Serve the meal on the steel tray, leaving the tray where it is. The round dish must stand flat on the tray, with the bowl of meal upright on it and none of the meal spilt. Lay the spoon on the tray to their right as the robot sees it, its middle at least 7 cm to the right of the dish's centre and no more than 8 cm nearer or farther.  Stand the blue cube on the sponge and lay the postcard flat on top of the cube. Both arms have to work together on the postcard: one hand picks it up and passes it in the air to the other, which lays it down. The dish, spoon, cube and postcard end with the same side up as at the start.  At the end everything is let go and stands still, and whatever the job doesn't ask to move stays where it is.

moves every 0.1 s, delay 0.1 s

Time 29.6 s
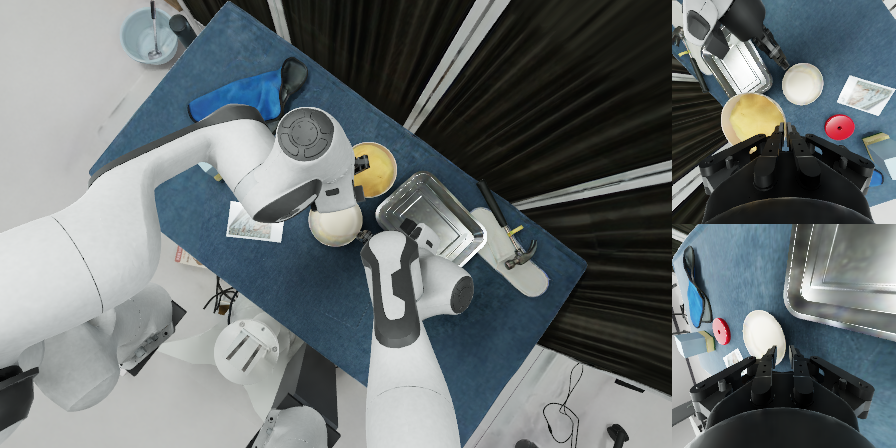C587 R516744256456584531567554449021e506604169 L501701289516599503403516481004e399594227

R500502494
R499500496 L501501498
R499499498
R500498499
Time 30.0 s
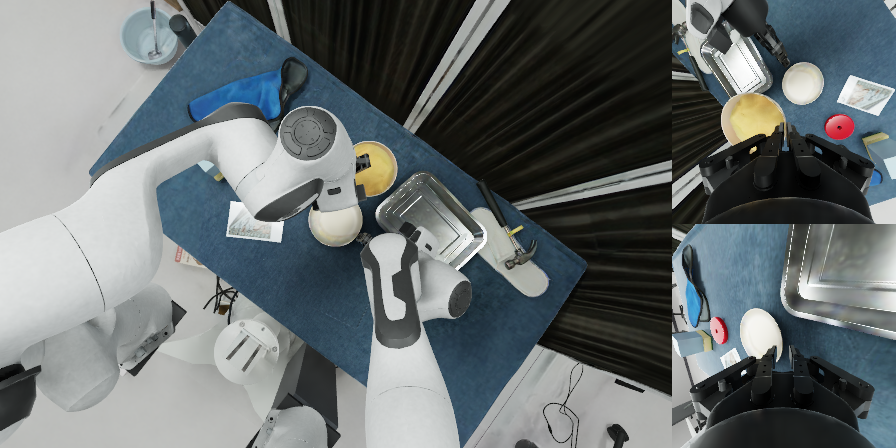C587 R515745255457585531568553449021e506604169 L502701288515599503403516481004e400594227

R500497500
R500497500
R500497500
R500498499
hold
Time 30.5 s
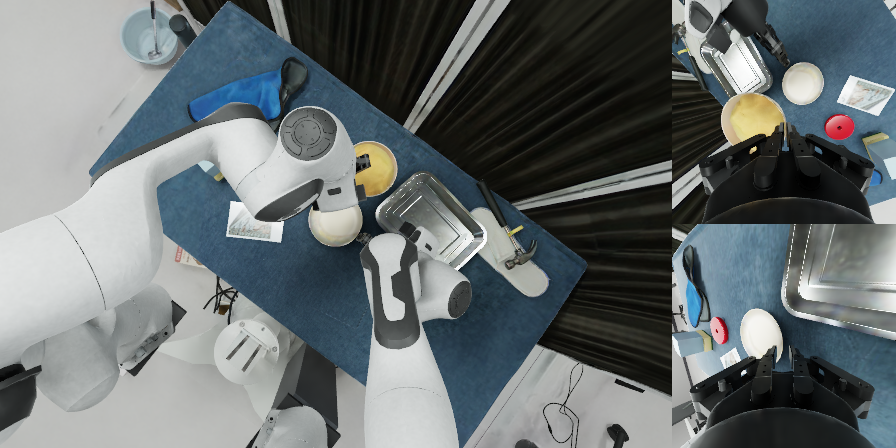C587 R516744255457585532568553450021e506604169 L501701288515599503403516481004e400594227

hold
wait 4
R497506505
R494512510
R492517511
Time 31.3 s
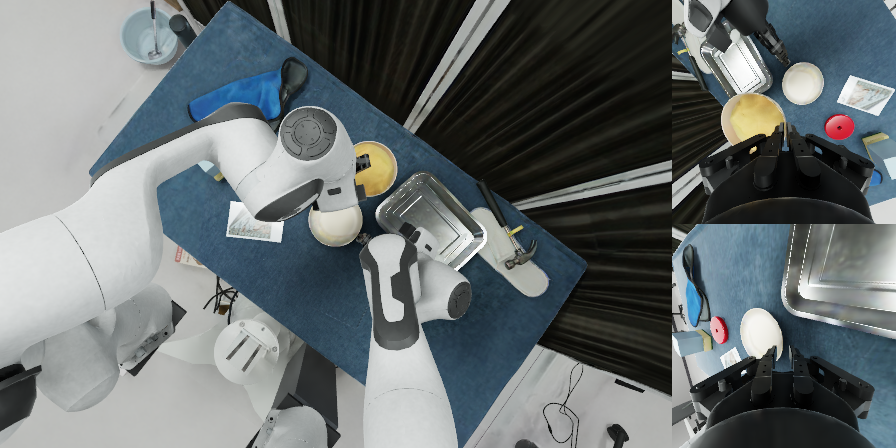C587 R515744255457585531568553450021e506604169 L501701288515599503403516481004e400594227

R491521513
R492522512
R494521512
R497516512
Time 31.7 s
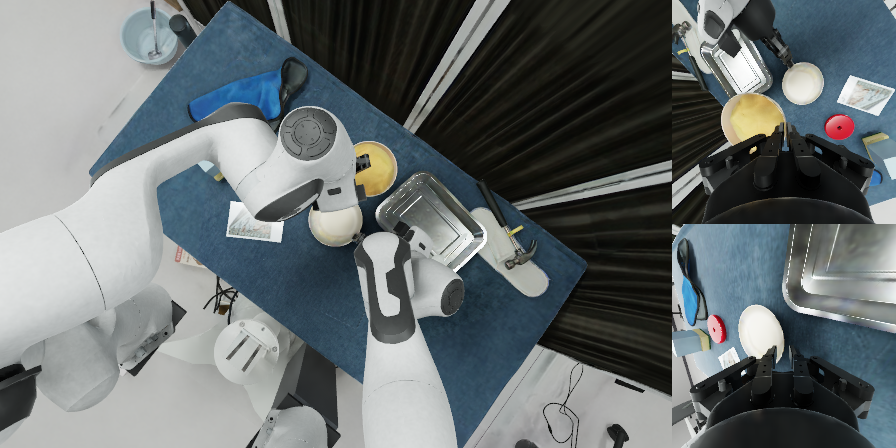C587 R512748255457585531568553449021e507605171 L501701288515599503403516481004e400594227

R500512512
R502508512
R502507512
R502506510
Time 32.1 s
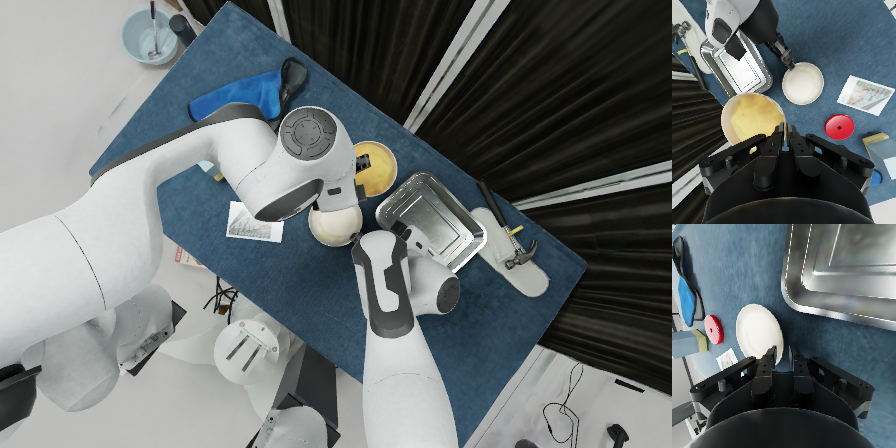C587 R512749256457585531568553449021e508607172 L501701288515599503403516481004e400594227

R501506507
R501504503
R501502501
hold
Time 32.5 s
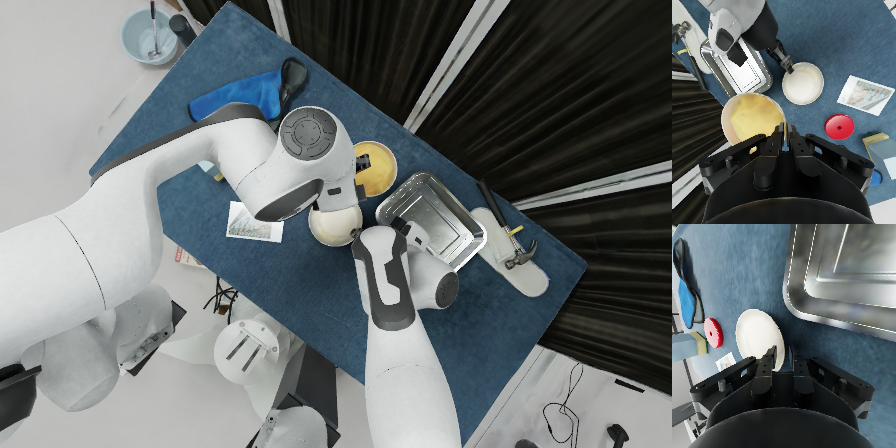C587 R512751259457584532568554449021e509608174 L501701288515599503403516481004e400594227

R501498498
R501498498
R501498498
R501498498
R501498498
R500498498
R500498498
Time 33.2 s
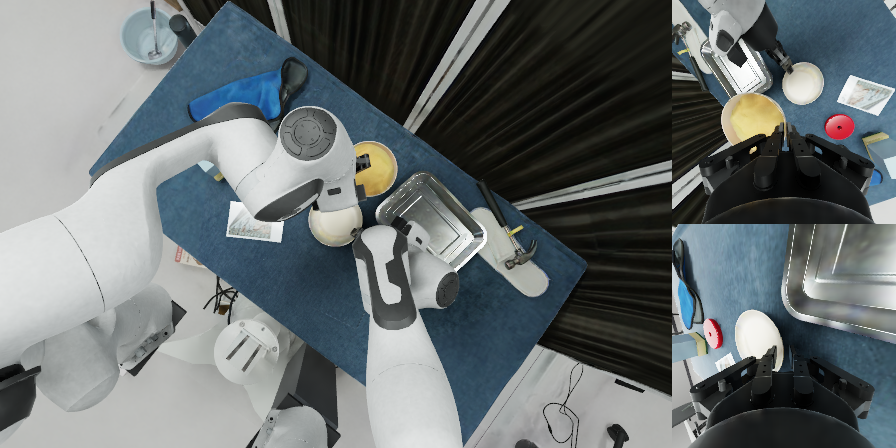C587 R512751259457585532568553449021e509608174 L501701288516599503403516481004e400594227

R500498498
R499498498500500499479
R499498498500500500479
R498499498500500500481
R498500497500500500490
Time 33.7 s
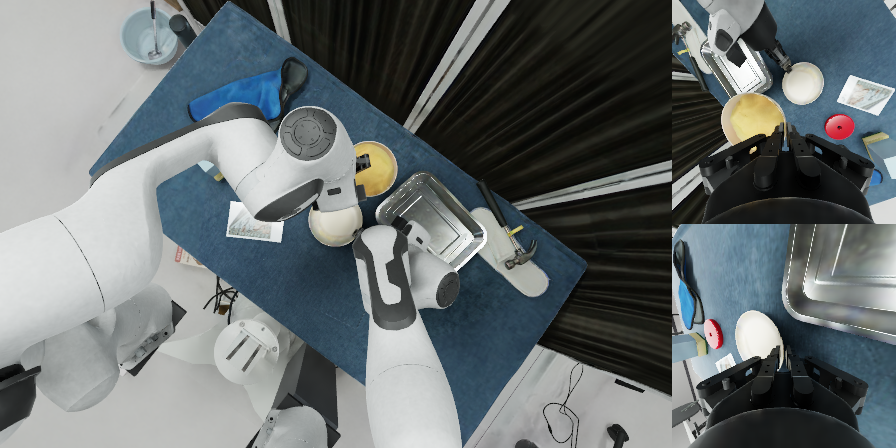C587 R512751259457585532568553449004e509608174 L501701288516599503403516481004e400594227

R498500497
R499500497
R499500498
hold
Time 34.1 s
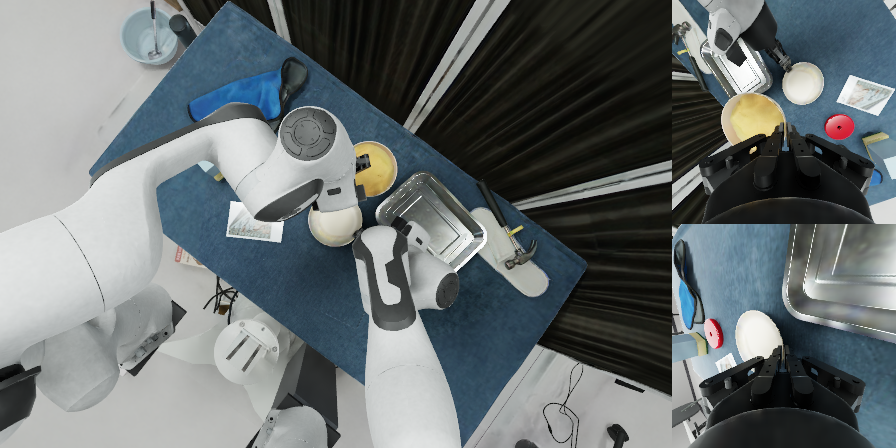C587 R512751258457585532568553449004e509608173 L501701288515599503403516481004e400594227

R499488499
R500475500
R500463500
R499454500
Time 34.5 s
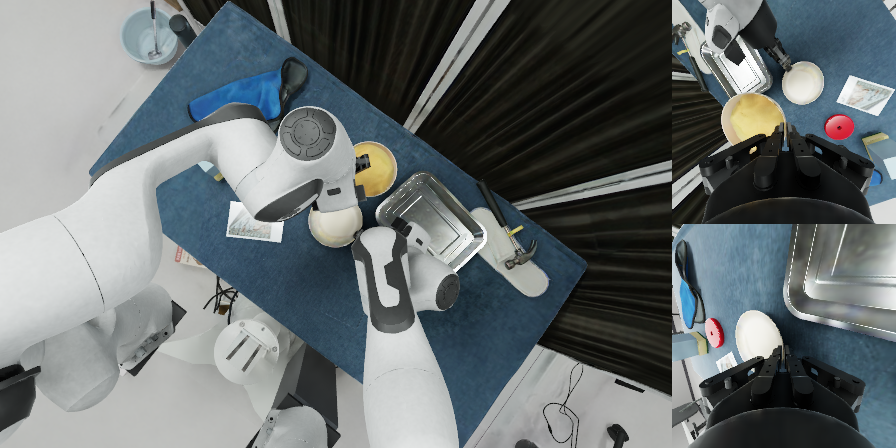C587 R513746259458585533569553451004e506605171 L501701288516599503403516481004e400594227

R498463498
R498476496
R498489495497501501496
R498498495496501502496
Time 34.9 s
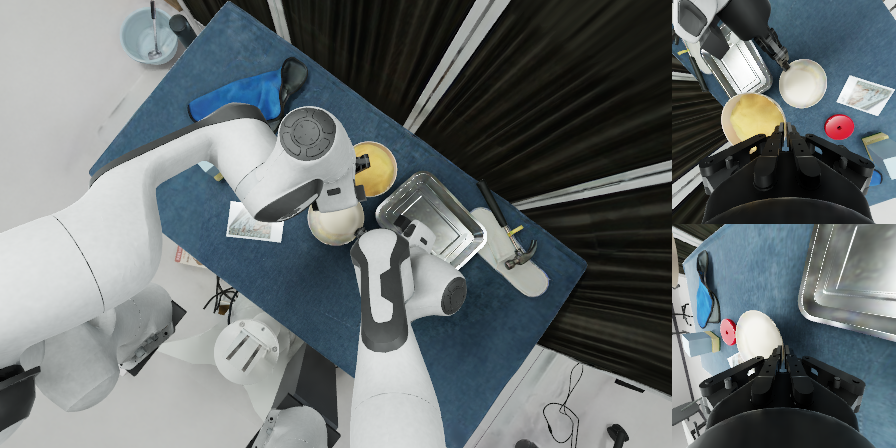C587 R513738259459585534569553451004e502601168 L501701288516599503403516481004e400594227

R498501497496501502496
R500500499497501502496
hold
R502499501
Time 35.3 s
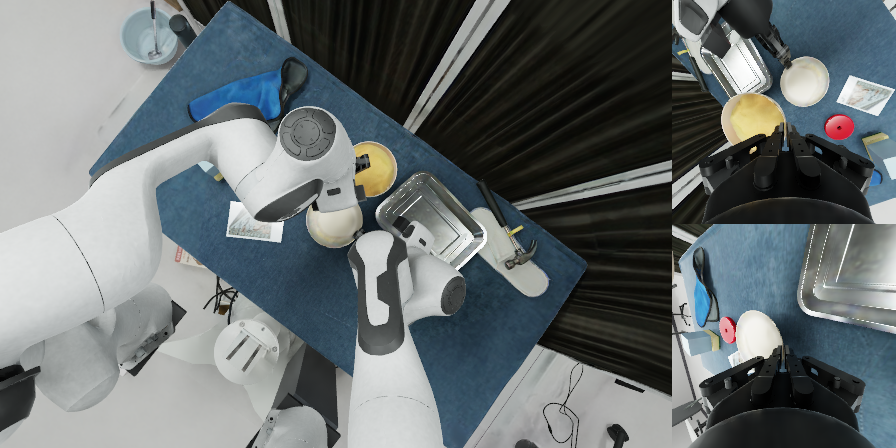C587 R512738258458585531568553449004e501601167 L501701288516599503403516481004e400594227

R502499502
R502499503
R502499503
R501499504
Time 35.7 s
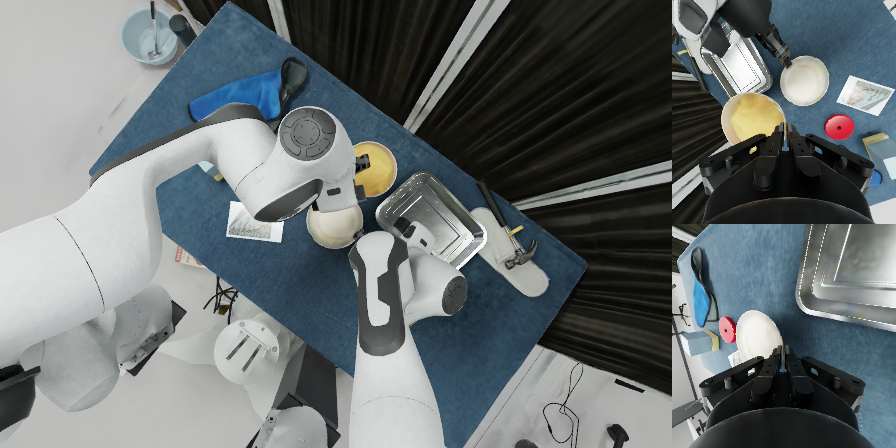C587 R512738258457585531568553449004e502601167 L501701288516599503403516481004e400594227

R501499503
R500500502
hold
hold
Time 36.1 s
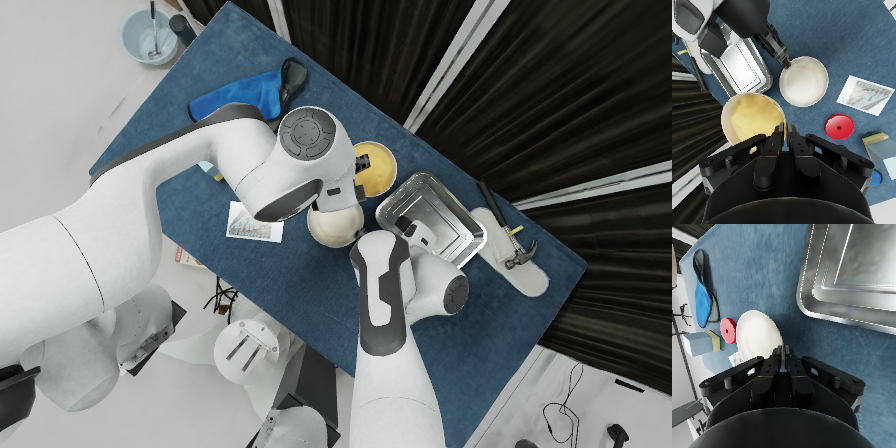C587 R512738258457585532567553449004e502601167 L501701288516599503403516481004e400594227

hold
R512502500500502500496
R525502500500505500496
R548502500500509500496
R566502500500513500496
R578503500500515501496
R583504501501517501496
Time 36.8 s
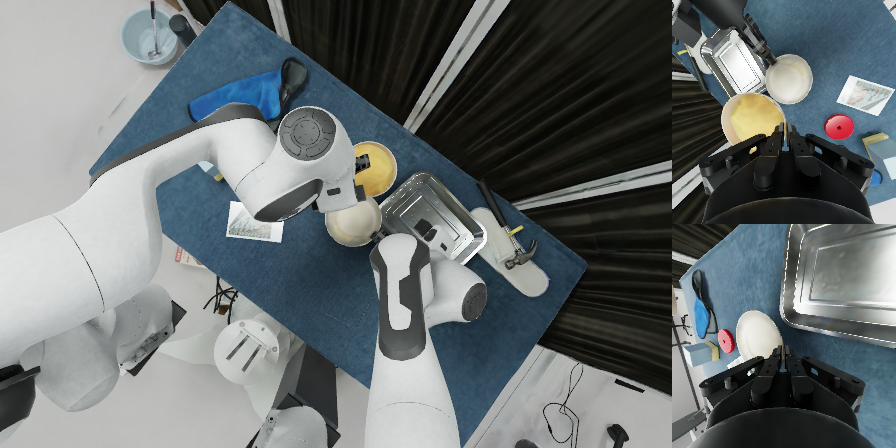C587 R529737257462585536562552441004e506602166 L501701288516599503403516481004e400594227

R583505502501517501496
R581506504500517501496
R568514504500514501496
R556522504500512501496
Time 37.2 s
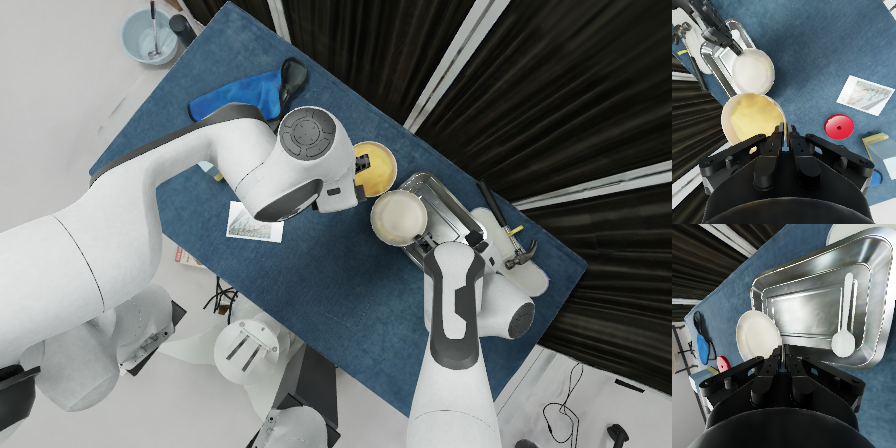C587 R554737255469585543551552432004e513606166 L501701288516599503403516481004e400594227

R534531503500508501496
R518538502500505501496
R508531504
R504521506
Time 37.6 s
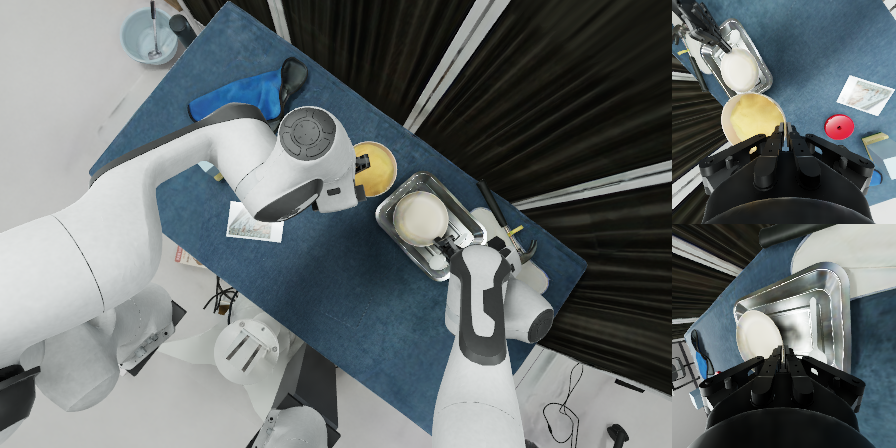C587 R561746254469585543544553428004e520611167 L501701288516599503403516481004e400594227

R504510507
R504504507502500497496
R504501507502500497496
R502502506502500497496
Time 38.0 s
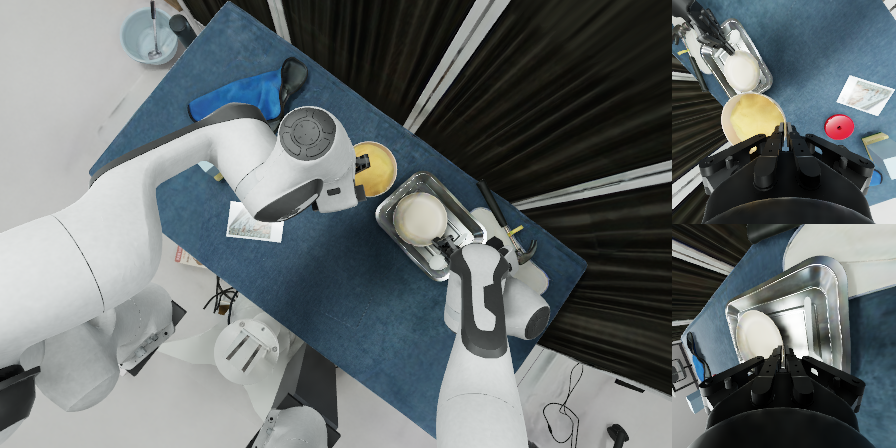C587 R562747254470585544544553428004e521613168 L501701288516599503403516481004e400594227

R499506504
R497510501
R497509499
R498507498
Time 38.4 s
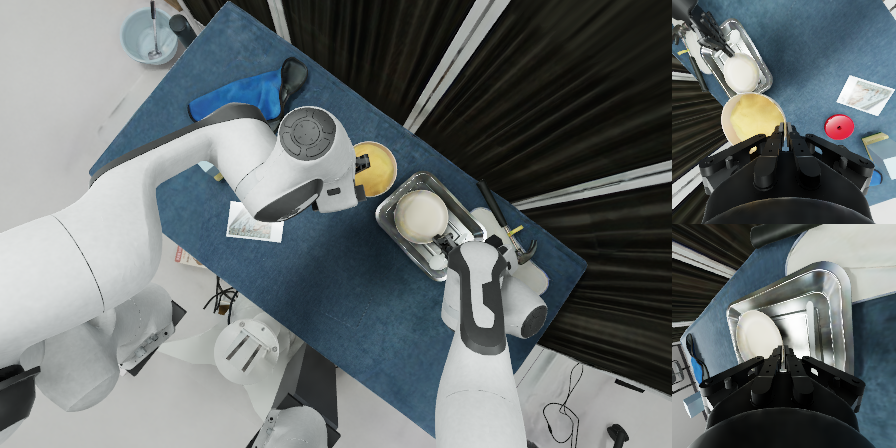C587 R562749256472585545545553428004e522614169 L501701288516599503403516481004e400594227

R499503498500500500514
R499501499500500500513
R499500499500500500512
R499500499
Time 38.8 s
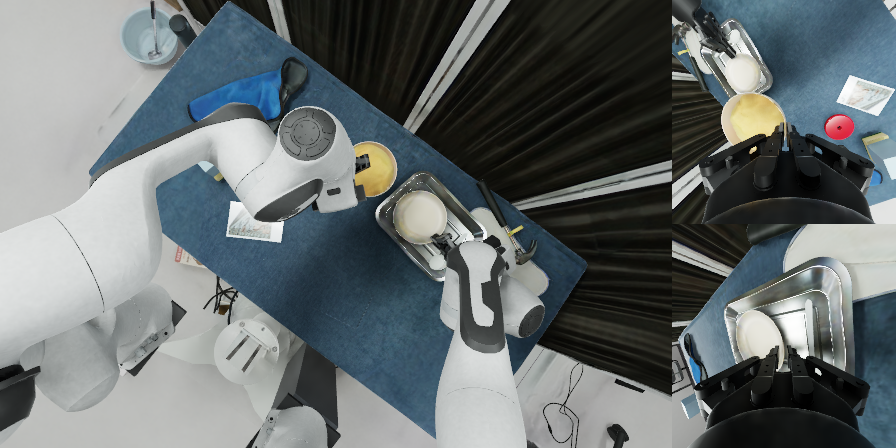C587 R562750255472585545545553428018e522614169 L501701288516599503403516481004e400594227

R499500499
R499500499
R499500498
R499500498
R499501498
R499501498
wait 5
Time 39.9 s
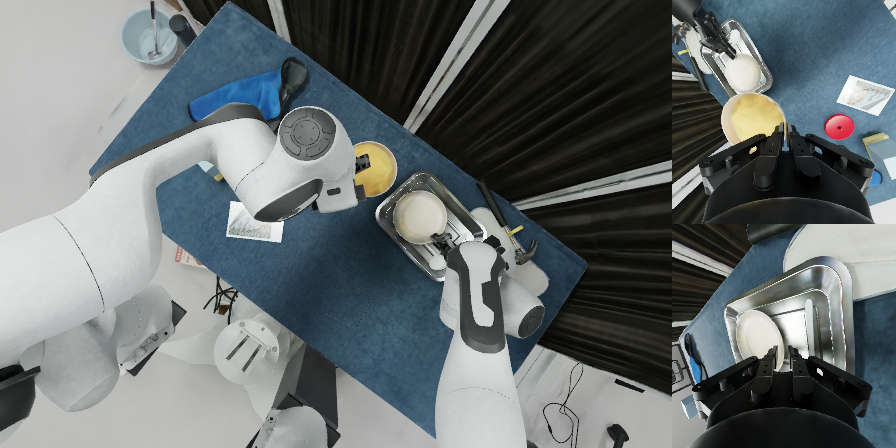C587 R562750255472585545545553428018e522614169 L501701288516599503403516481004e400594227

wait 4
R503492497 L509506497500502501496
R505485493 L517512493500504501496
R508477489 L531522488500507502496
R510470484 L544531485500510502496
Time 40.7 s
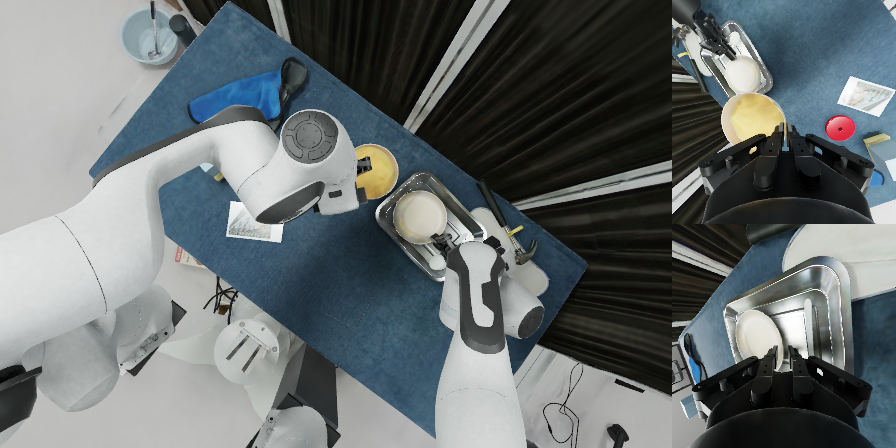C587 R563749255473585545545553428018e521613168 L503703286516599502403516483004e402595228

R508461483 L553536485500511503496
R504454482 L559539486501512503496
R500448485498498502500 L561540488501513504496
R496444487498499502500 L561540490501513504496
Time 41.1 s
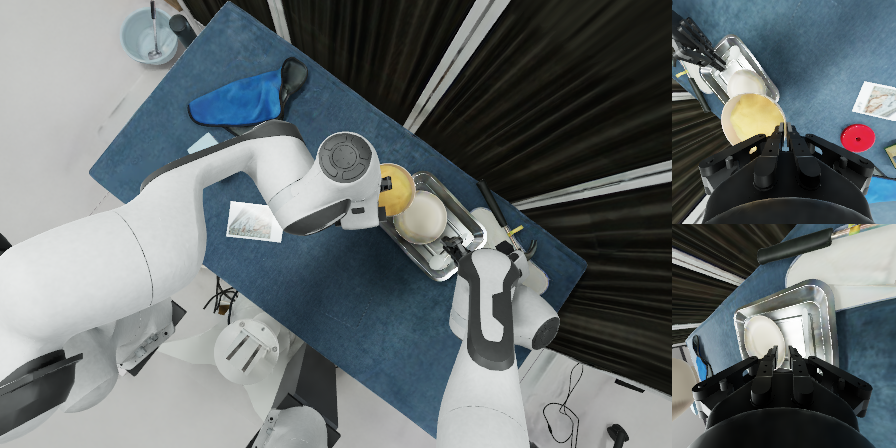C587 R567739253474584547546554430018e518609165 L516713278514599499401514494004e411600233

R494449489497499503500 L561541490501512504496
R493455489496500503500 L560542491501512504496
R493471488496500503500 L550543492502511504496
R494484488496501503500 L541544494502509504496
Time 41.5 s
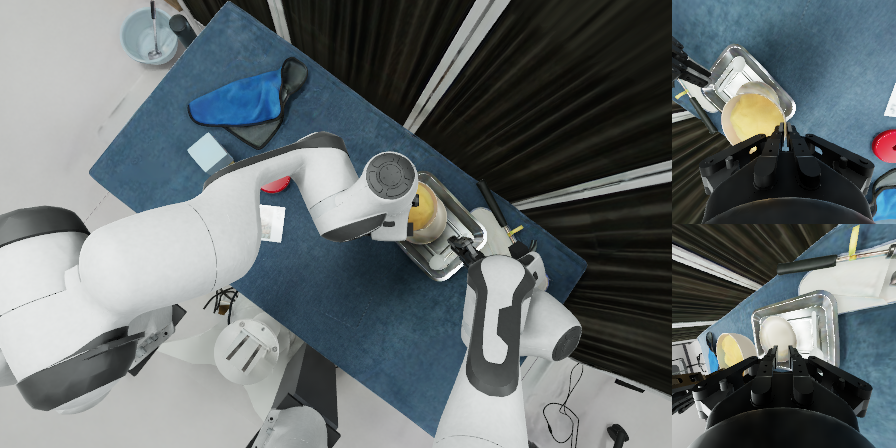C587 R567725253473584548547555431018e512604161 L532725272513599497401513506004e424609238

R495493488496500503500 L527542498502507504496
R495498489496500503500 L517539502502505503496
R496498490496500503500 L511527505502503502496
R497497490496500503500 L509516507502502501496
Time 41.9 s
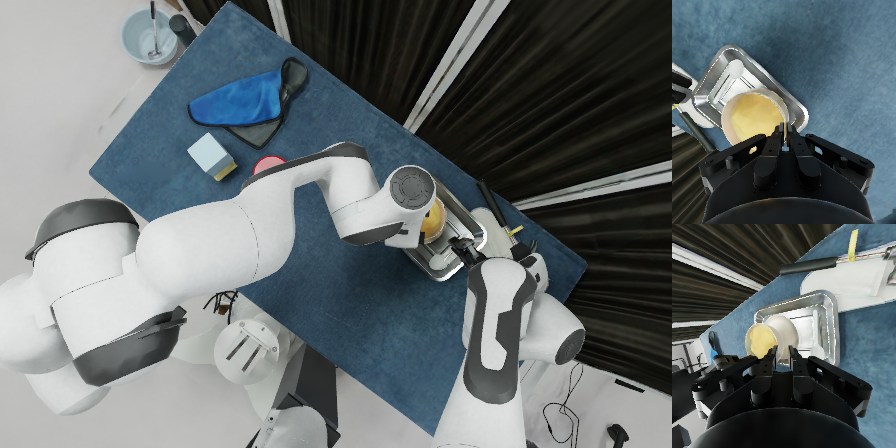C587 R566725252473584547547554430018e511602160 L536735270510599496401511510004e430615240

R498496492497501502500 L508507507503502501496
R499495495 L507502508503501501496
R499496497 L507502507503501501496
R498498499 L506503507503501501496
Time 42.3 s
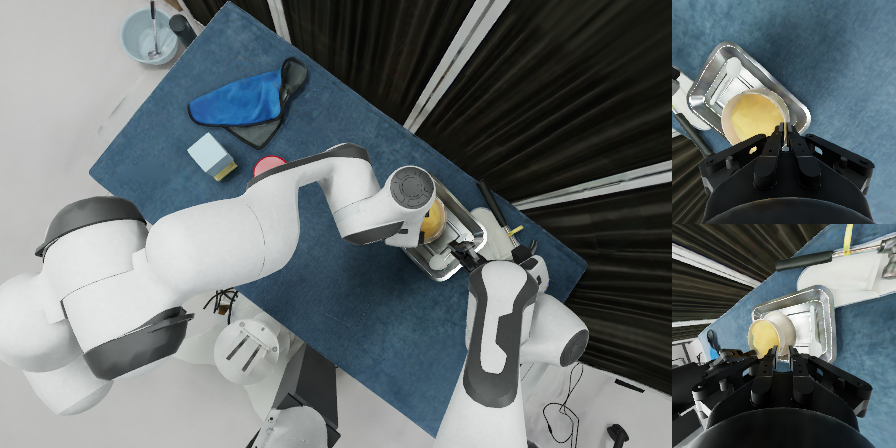C587 R566724250471585545545553428018e511602160 L536736271511599496401511510004e431617241

L504504505
L503504503
L500507501
L499508500
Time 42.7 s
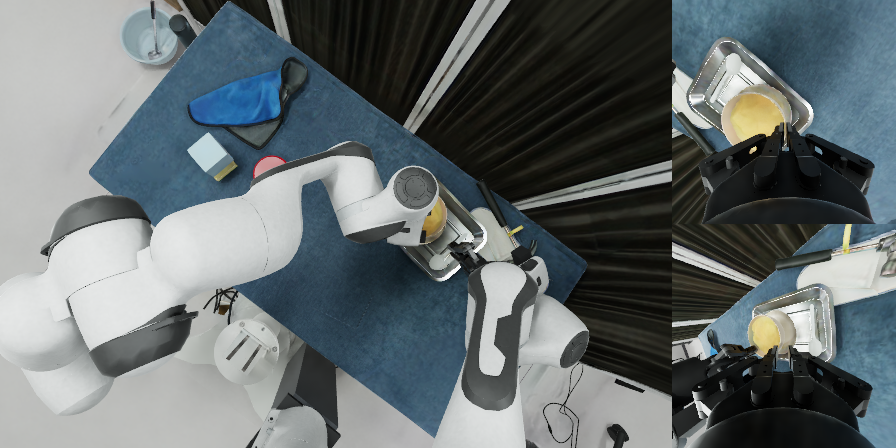C587 R565723250471585545545553428018e510601159 L538737272511599498401511512004e432618241

R501501502 L498506499
R501501502 L498503500
R501501502 L499500500500499500516
R501501502 L499499500500499500516
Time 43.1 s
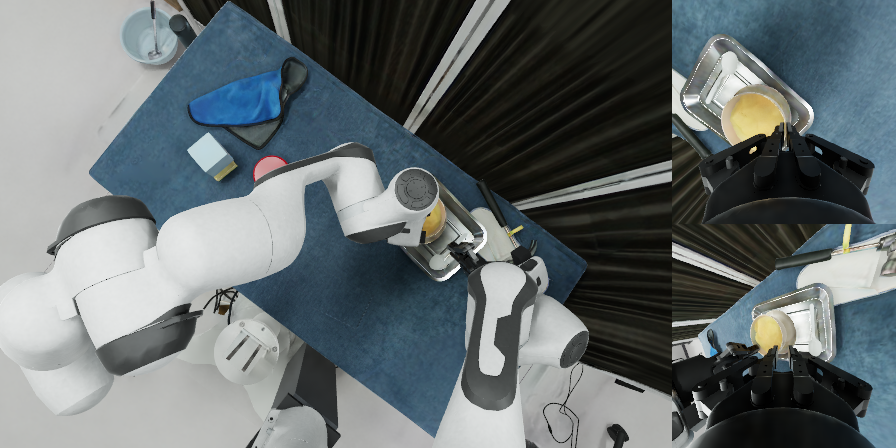C587 R565723250471585545545553428018e510601159 L537739272510600498401510512006e433619241

R501501502 L498499500500499500514
R501501502 L497500499500499500505
R501501502 L496501499
R501501502 L496501499
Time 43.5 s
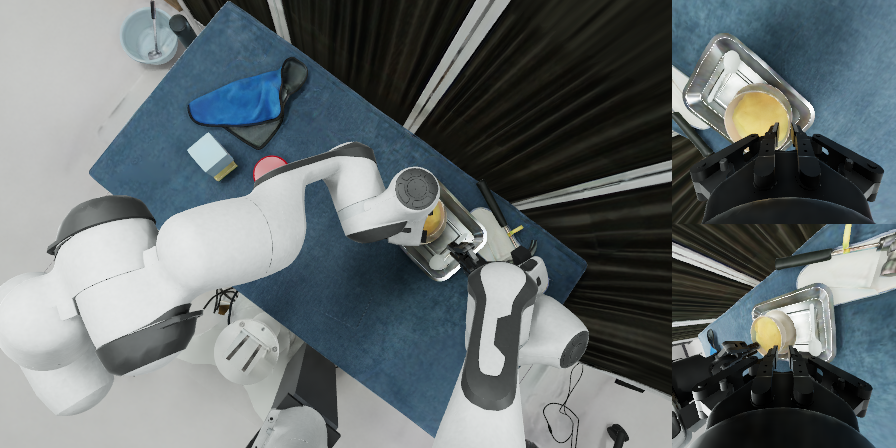C587 R565723250471585545545553428018e510601159 L538738272510599498401510511020e433619241

R501501502 L496501499
R501501502 L496501498
R501501502 L496501498
R501501502 L497501498
R501501502 L498500499
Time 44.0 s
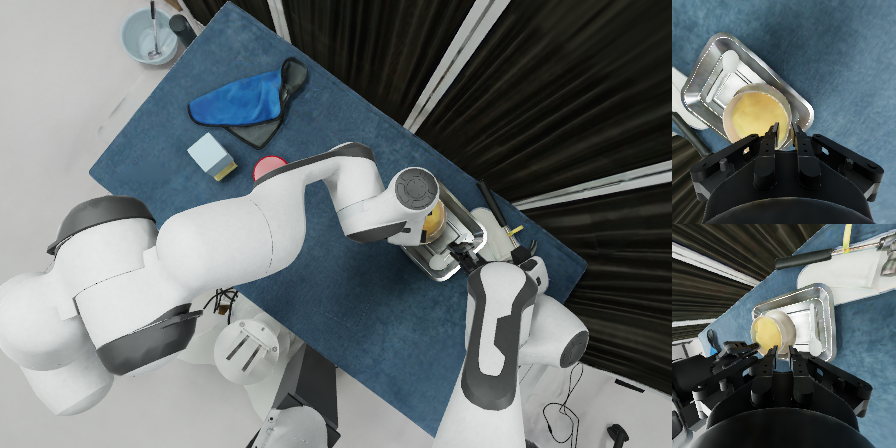C587 R565723250471585545545553428018e510601159 L537739272510600498401510511020e433619241

R501501502
R502501501 L499498500
R502501501 L499498500
L499498500
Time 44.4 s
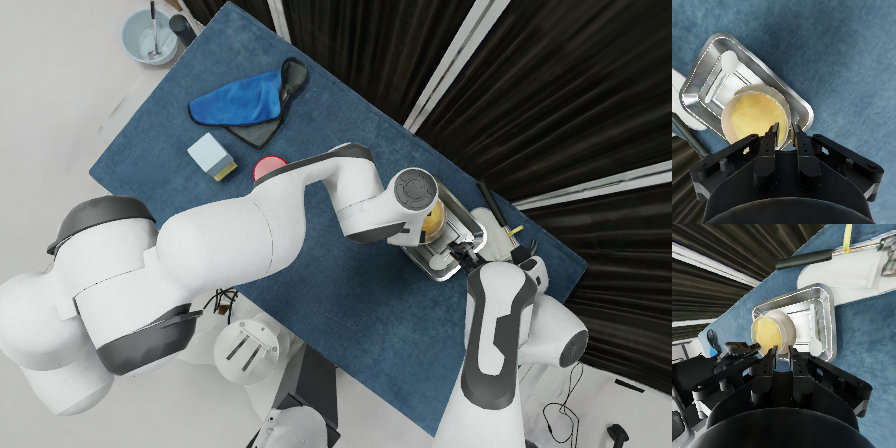C587 R565724250472585545545553428018e510602160 L537739272510599498401510511020e433619241

L499498500
hold
hold
hold
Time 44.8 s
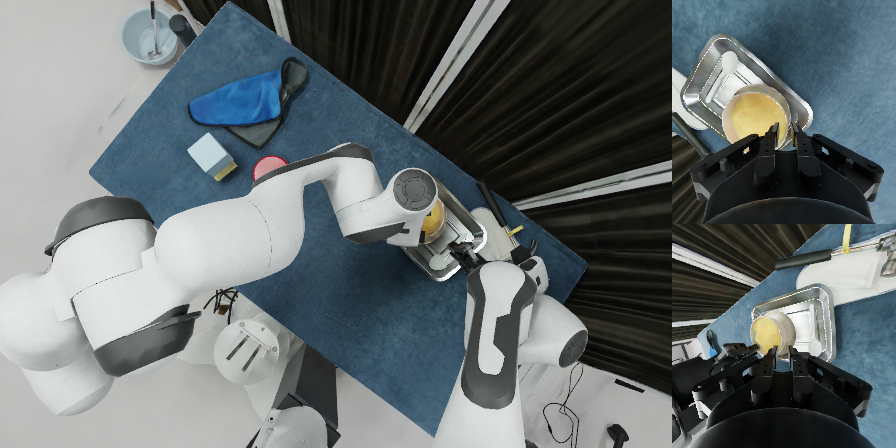C587 R565724250472585545545553428018e510602160 L537738272510599498401510511020e433618241

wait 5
L500493500
L500485500
L498475500
L496468500
L483471497499495502500
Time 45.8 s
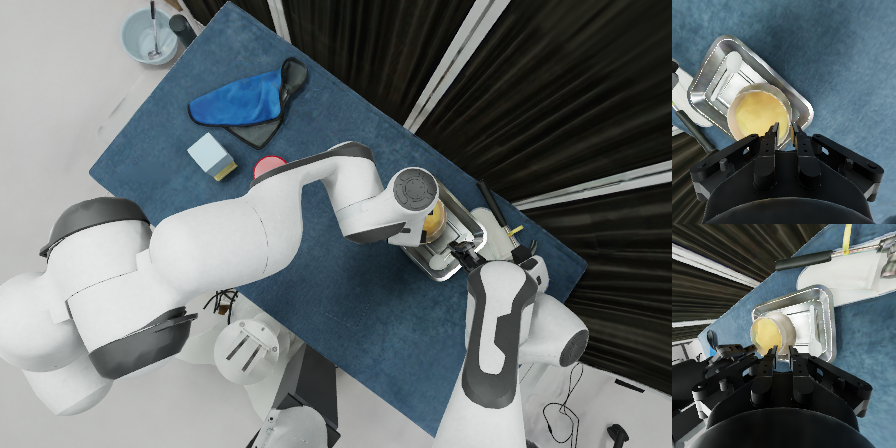C587 R565724250472585545545553428018e510602160 L538733273511599499401511511020e431616240

L471477494498489503500
L450490490497479503500
L434500487496472504500
L421506484496465503505
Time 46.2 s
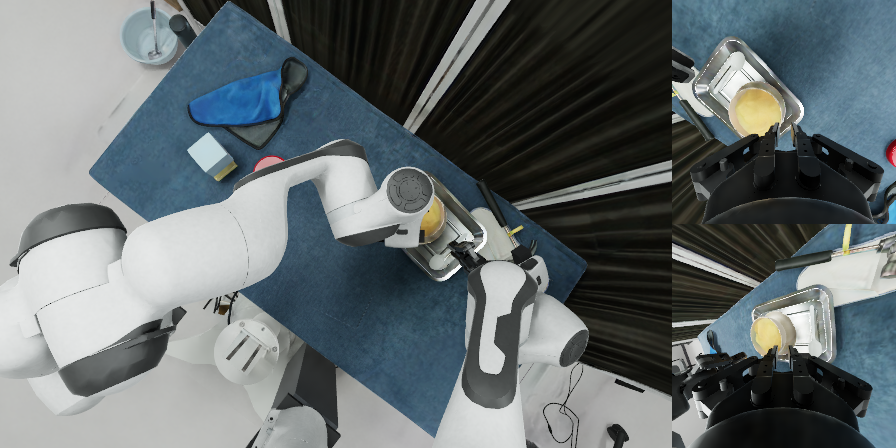C587 R565724250472585545545553428018e510602160 L529729272509600501401509495020e425610237

L414507481497462502505
L410507479497460502505
L409505477497459501500
L410504477498458501500
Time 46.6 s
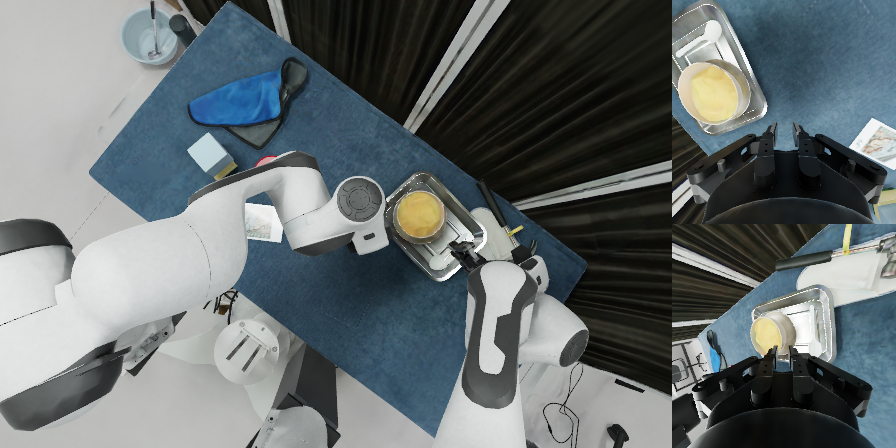C587 R565724250472585545545553428018e510602160 L502733268505600501412505453027e413600231

L411504478498458501500
L412504478498458501500
L414504478498458501500
L415504478498458501505
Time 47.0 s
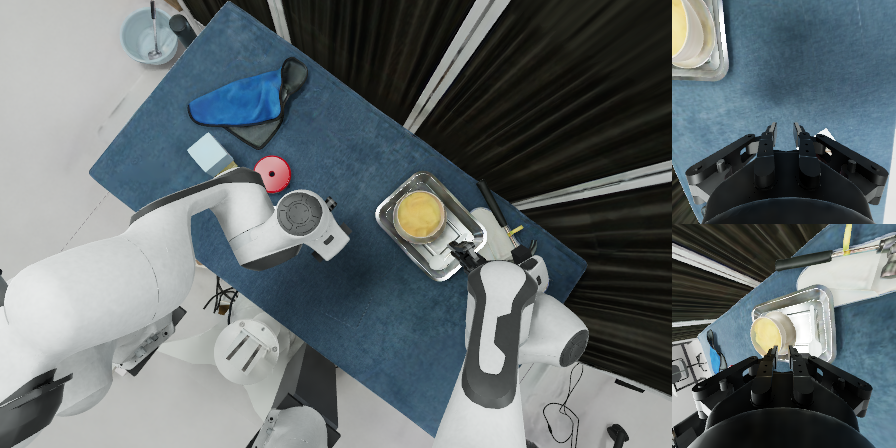C587 R565724250472585545545553428018e510602160 L479736264502600502435503424027e403594225

L416504478498458500505
L420507480498460500505
L424510482499462500500
L443516487499472500500
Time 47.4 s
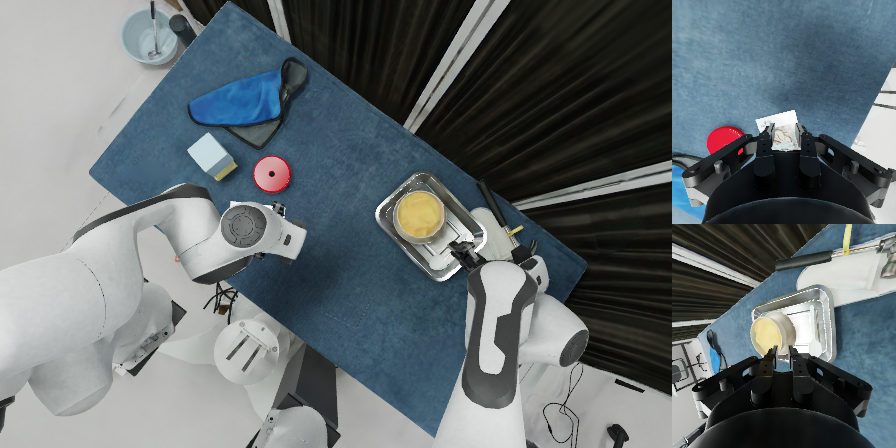C587 R565724250472585545545553428018e510602160 L455739259499600500471500404033e392591221

L462521492500480500500
L481516496500489499500
L494510499500494500500
L501506502
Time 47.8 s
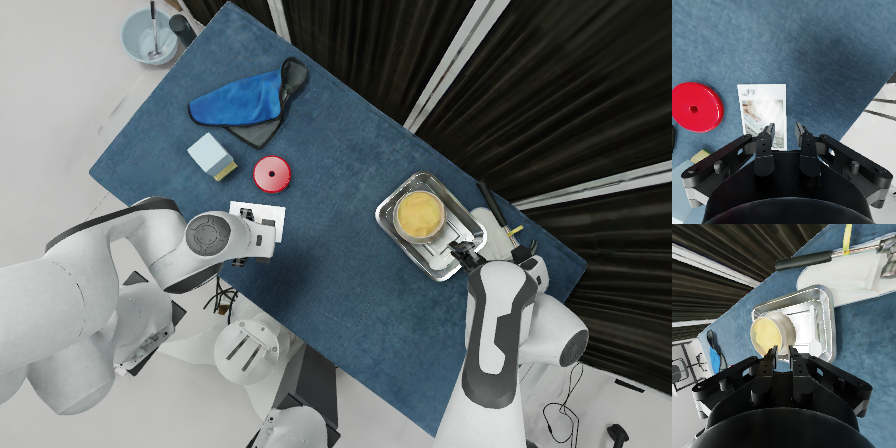C587 R566724250472585545545553428018e510602160 L445744256500600500487500401033e388590219

L504504503
L504504503
L504504503
L504503503
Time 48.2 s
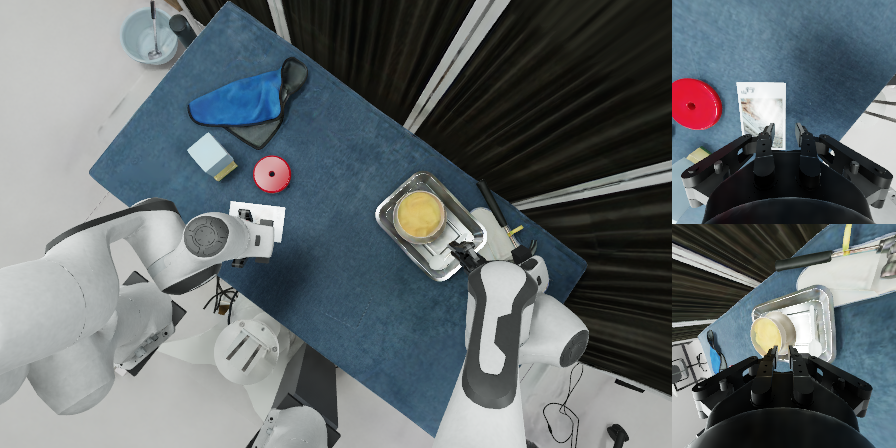C587 R566724250472585545545553428018e510602160 L445744256500600500488500401033e389590220

L504503503
L504502502
L503501501
hold
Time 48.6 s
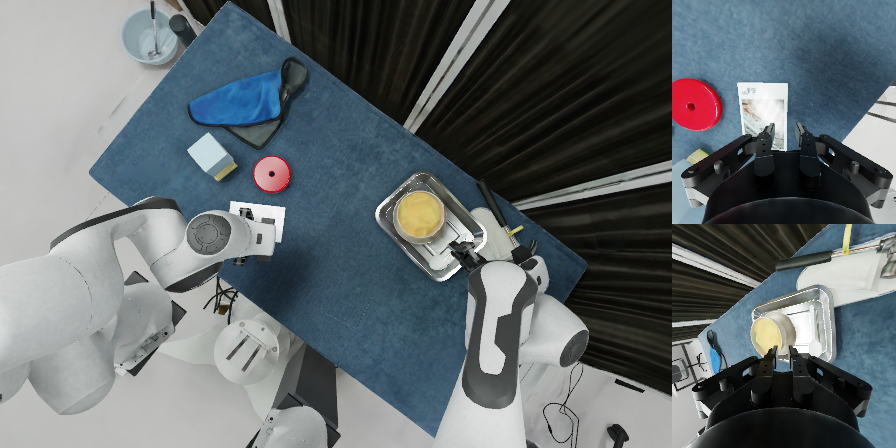C587 R565724250472585545545553428018e510602160 L445745257499600500488500401033e390590221

hold
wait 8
L500506501
L501514502
L501518502
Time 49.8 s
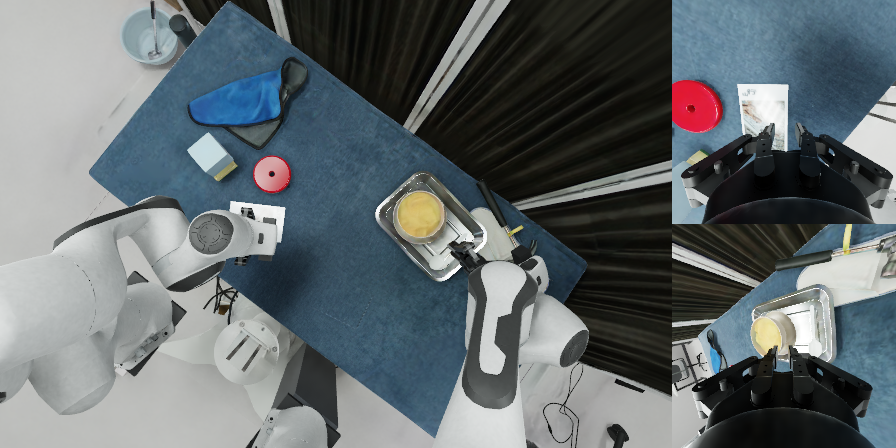C587 R565724250472585545545553428018e510602160 L446745257499600500488500401033e392591222

L501522502
L500521502
L501519502
L502514502
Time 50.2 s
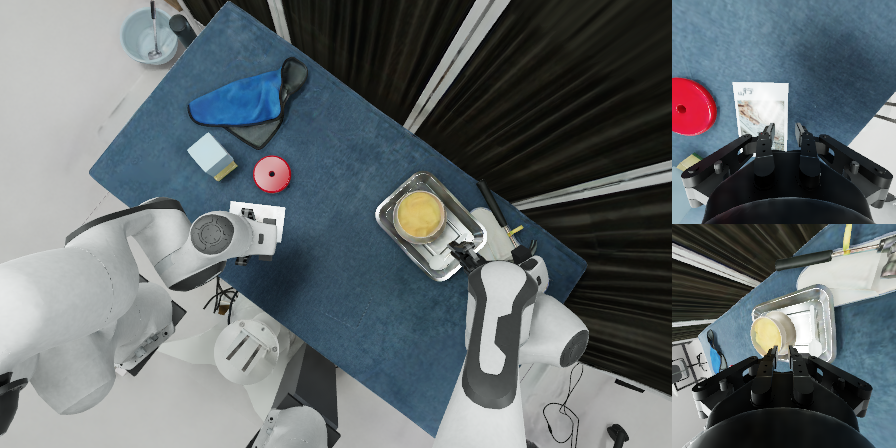C587 R565724250472585545545553428018e510602160 L445750257499600500489500401033e396592224

L503509503
L503506503
L503504503
R486498501497500504500 L503503503
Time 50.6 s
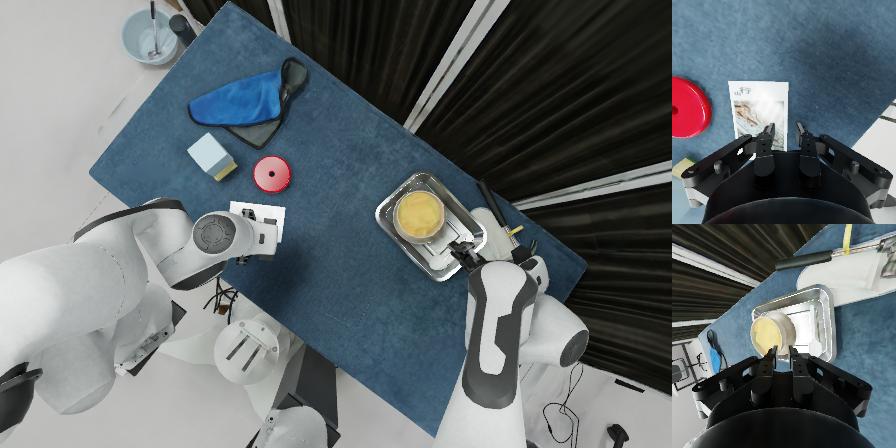C587 R565724250472585545545553428018e510602160 L445751257499600500489500401033e398593226

R473497501495501508500 L503503502
R450494502490503516508 L502503502
R432491502486505521508 L501503502
R418488501482505524512 L500502501500501500467
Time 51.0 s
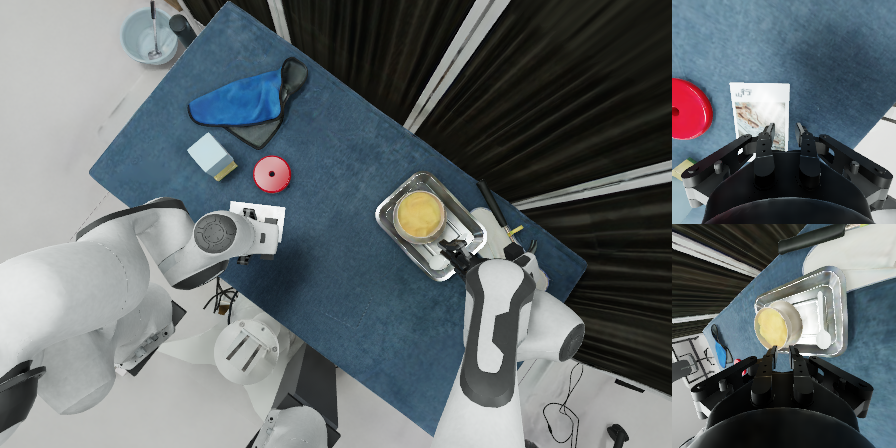C587 R551723252457580541535556425027e509601160 L446752257499600500489500401032e399593226

R410487499480505525506 L500501501500501500467
R407487496478506526511 L500500501500501500470
R407488495477506526507 L499500500500501500480
R408488495478507526511 L499500499500501500490
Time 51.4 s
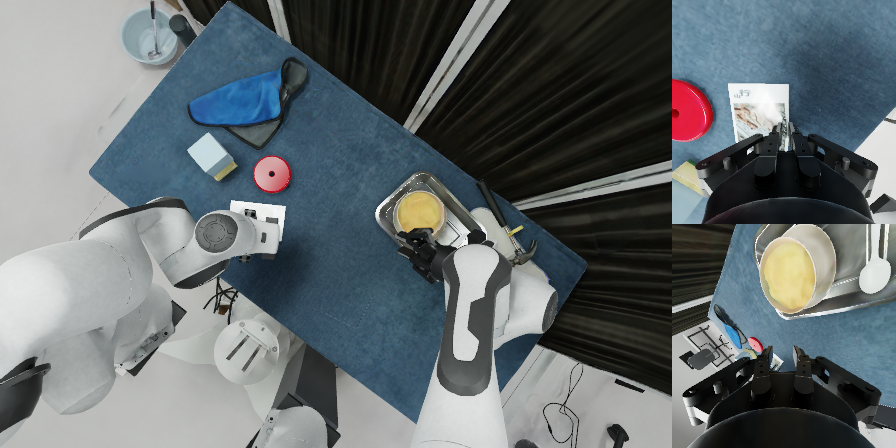C587 R524719254435571528517550415039e506601162 L446752257500600500488500401009e400594227

R408488496478507526506 L499500500500501500491
R408489496478507527511 L499487503500500500491
R408489496478507527506 L499474506500500500491
R411491497478506526510 L500457513
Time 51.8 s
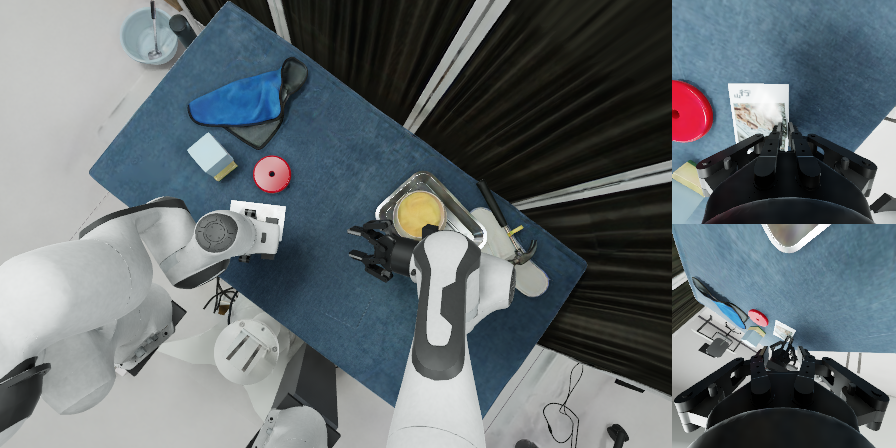C587 R499715254420555521502539408051e504601164 L446752258500600500488500401009e397593225

R414493498478506526506 L500443519
R428496498481505522509 L501439530
R441498498483504518500 L501440538
R464501497487503511500 L500443539
